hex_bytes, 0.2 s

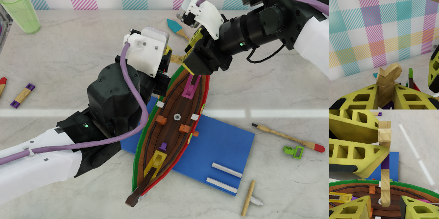R 36 449 352, -72 68 16, 31 10 95, 29. L -25 434 366, 31 10 95, 94 12 -32, 14. Camera 714, -2 89 46, 100 2 0

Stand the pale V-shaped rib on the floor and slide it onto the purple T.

7F87F182A81D7DD804AD1800800800800800800FFF
